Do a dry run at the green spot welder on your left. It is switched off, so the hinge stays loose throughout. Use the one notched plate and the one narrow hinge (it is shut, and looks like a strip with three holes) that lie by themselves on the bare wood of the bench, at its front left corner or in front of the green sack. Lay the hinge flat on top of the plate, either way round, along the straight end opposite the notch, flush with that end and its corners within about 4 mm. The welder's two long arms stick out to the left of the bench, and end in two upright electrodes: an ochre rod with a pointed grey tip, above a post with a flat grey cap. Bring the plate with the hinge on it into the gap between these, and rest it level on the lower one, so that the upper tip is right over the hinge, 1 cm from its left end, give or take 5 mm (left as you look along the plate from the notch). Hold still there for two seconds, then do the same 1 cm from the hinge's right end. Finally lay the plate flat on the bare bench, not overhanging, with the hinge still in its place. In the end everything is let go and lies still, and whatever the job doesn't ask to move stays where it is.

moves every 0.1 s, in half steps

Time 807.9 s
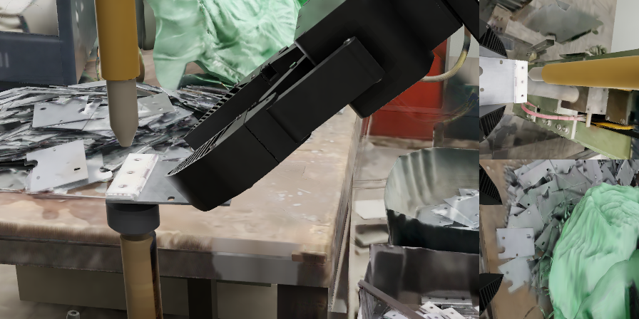C523 R536573528439576521533500594076e647526552 L488549356425566509511499599056e601524312

L495492473499498498490
L496494475
L495494473
L496494475
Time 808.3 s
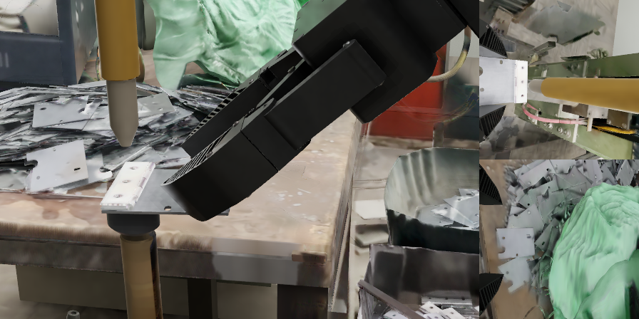C523 R536573528439576521533500594076e647526552 L488549353426567509511500599056e601523312

L496496477
L497500481500498500490
L496504484
L497504486
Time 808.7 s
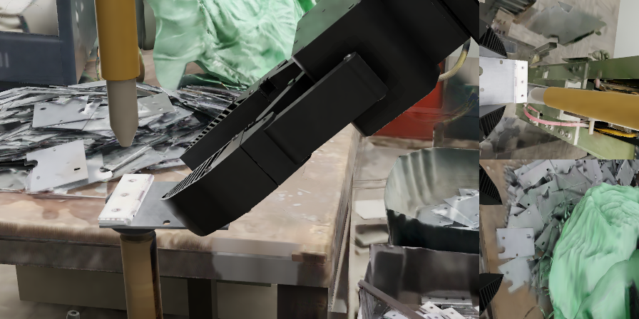C523 R536573528439576521533500594076e647526552 L488550351426567509511499599056e602524312

L496500489
L496498493
L496496493
L496496493
L496496493
L496494493
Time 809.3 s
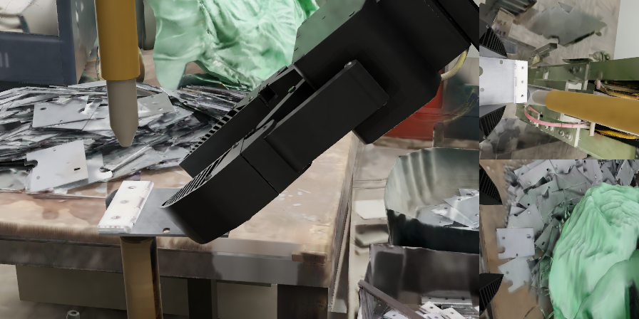C523 R536573528439576521533500594076e647526552 L488550350426567509511499599056e602524312

L497496495
L498496496
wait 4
L500500500
L500502500
L499504498
L499504498
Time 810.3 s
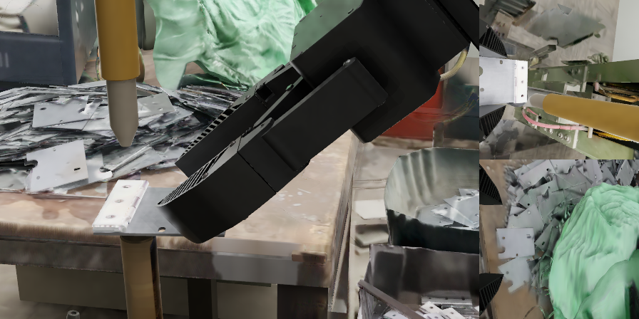C523 R536573528439576521533500594076e647526552 L488550349426566508510500599056e602524312

L500506500
L503506501
L503506501
L501506502
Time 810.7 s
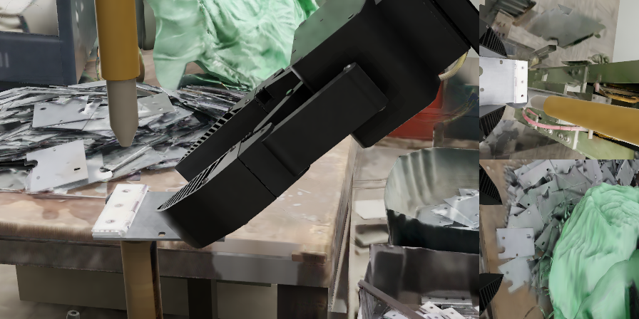C523 R536573528439576521533500594076e647526552 L488550349426566508510500599056e602524312

L501506502
L501506502
L501504502
hold
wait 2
